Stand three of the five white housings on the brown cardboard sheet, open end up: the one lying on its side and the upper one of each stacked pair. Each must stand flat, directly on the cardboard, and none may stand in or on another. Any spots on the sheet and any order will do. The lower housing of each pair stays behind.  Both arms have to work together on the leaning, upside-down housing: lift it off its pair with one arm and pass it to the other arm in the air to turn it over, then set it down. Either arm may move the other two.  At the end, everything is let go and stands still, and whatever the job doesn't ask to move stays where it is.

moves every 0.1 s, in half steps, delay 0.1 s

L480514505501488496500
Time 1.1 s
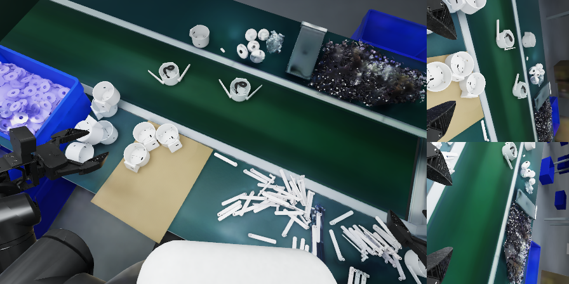C571 R634664259498557582600503500093e564657177 L418664307555559559573499432092e412644192

L463528509502476493500
L445540511502464489500
L434546513502458487500e534504482
L424554514502454487500e511488471
L418562508500452487500
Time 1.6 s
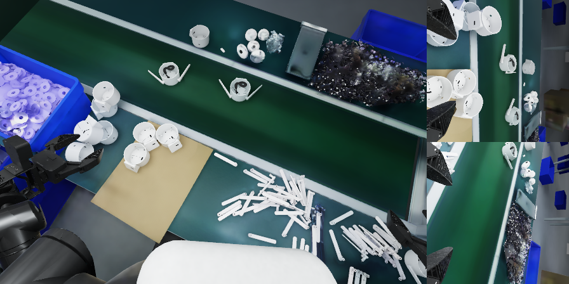C571 R634664259498557582600503500093e564657177 L405672310541553574589494455092e419646189

L420564507499452485500
L424564508499454485500
L436556506500460487500e491488486
L446550504500466489500e493492492
L462536501499478492500
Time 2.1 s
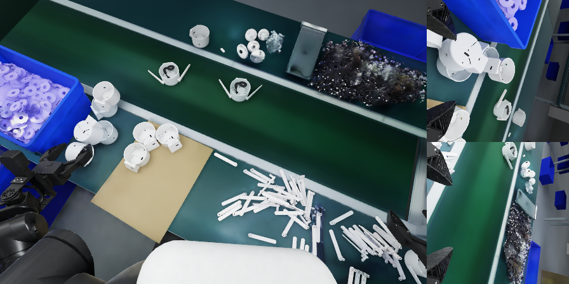C571 R634664259498557582600503500093e564657177 L385686314513548587598482495092e418643185

L477524502500486494500
L489508504501492497500e493496498
Le489492493
L501502497
hold
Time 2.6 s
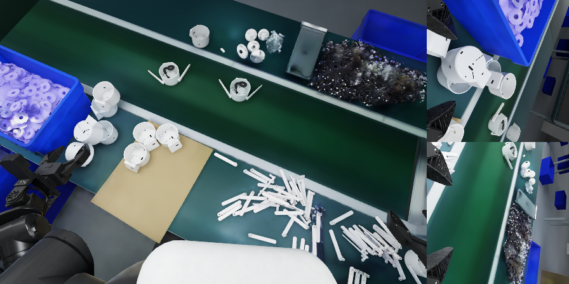C571 R634664259498557582600503500093e564657177 L381690314507548588598479504092e417643185

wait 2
L496514514499500496500
L491528529498502494500
L493534545498502494500e455502540
L494536553498500494500e450500543
L499538551
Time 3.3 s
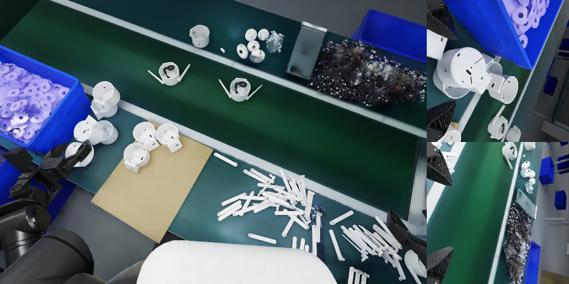C571 R634664259498557582600503500093e564657177 L379696320508549587597476504092e412644190

L501534551499502496500
L506524547
L504516541
L506512530e480496520
L503506520e476490511
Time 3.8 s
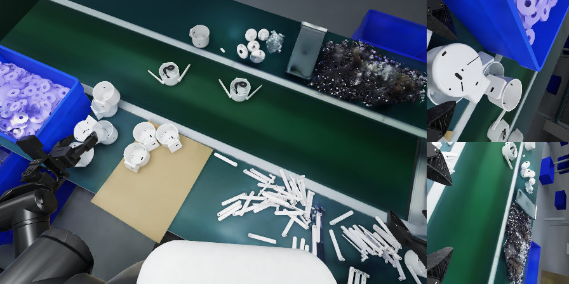C571 R634664259498557582600503500093e564657177 L380703331510549586596474504092e407646200

L502508506498500501476
L500506500500500500476
L500500500500500500480
L500502500500500500487
L500500500500500500487
